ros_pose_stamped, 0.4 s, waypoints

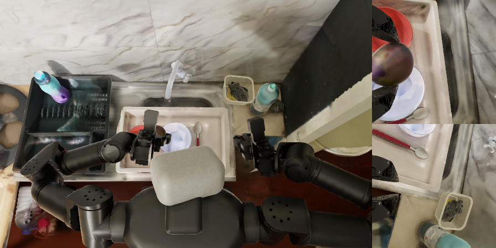R 313 -217 189, 55 15 -82, 25 -97 0, 21. L 340 124 144, 51 -6 -86, -16 -99 -2, 72. Camera 28 -10 1215, 31 1 -95, 1 -100 -1
right_pose: {position: {x: 0.3132, y: -0.2169, z: 0.1892}, orientation: {x: -0.947, y: -0.120, z: -0.295, w: 0.039}}
right_gripper: {position: 0.0213}
left_pose: {position: {x: 0.3399, y: 0.1242, z: 0.1436}, orientation: {x: 0.961, y: -0.079, z: 0.265, w: 0.011}}
left_gripper: {position: 0.0719}

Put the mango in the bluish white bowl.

right_pose: {position: {x: 0.3132, y: -0.2169, z: 0.1891}, orientation: {x: -0.947, y: -0.120, z: -0.295, w: 0.040}}
right_gripper: {position: 0.0229}
left_pose: {position: {x: 0.3400, y: 0.0610, z: 0.0865}, orientation: {x: 0.958, y: -0.124, z: 0.256, w: 0.029}}
left_gripper: {position: 0.0648}
